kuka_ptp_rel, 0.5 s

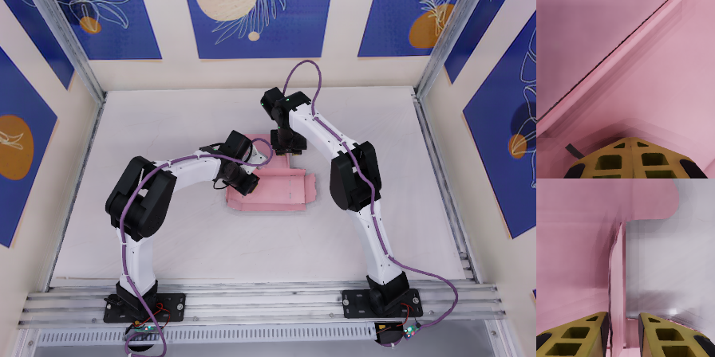R joints 30 136 125 -73 8 32, 437 -82 69, 16 -6 -99, -3 -100 6, 21. L joints -33 114 72 -26 13 8, 352 36 15, 19 -37 -91, -69 -71 15, 0. Camera -179 -11 955, 51 -1 -86, -2 -100 0

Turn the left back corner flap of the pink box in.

R: PTP_REL {A1 1.99, A2 -8.35, A3 -10.27, A4 -0.80, A5 -2.38, A6 2.74}
R: GRIP(21.9)
